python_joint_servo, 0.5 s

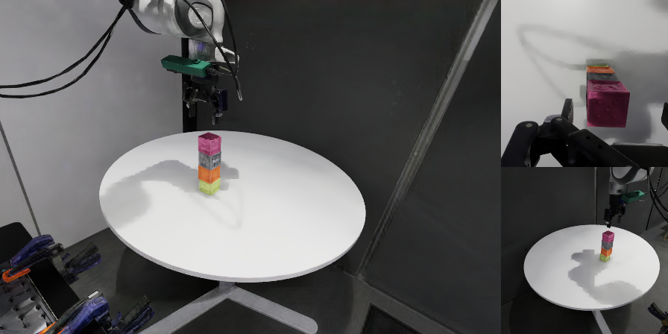R joints 9 19 -5 -104 2 123 0, 631 49 272, 0 0 -100, -7 100 0, 84. Camera 104 -481 522, 74 48 -47, 59 -80 11
arm.servo_j([0.157, 0.326, -0.089, -1.820, 0.028, 2.142, -0.004])
arm.gripper.move(0.084)

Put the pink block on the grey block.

finish()
